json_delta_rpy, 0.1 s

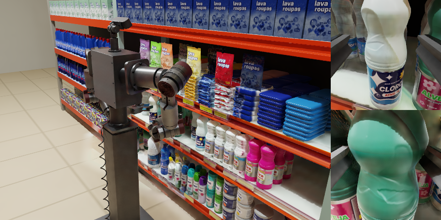R 425 55 179, 89 45 -7, 45 -89 -1, 75. L 349 313 171, 95 31 -8, 31 -95 0, 72. Camera -766 -1443 892, 55 76 -34, 81 -59 0

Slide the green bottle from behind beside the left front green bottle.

{"right": {"position": {"x": -3.2, "y": -1.4, "z": -0.1}}, "left": {"grip": 0.89}}
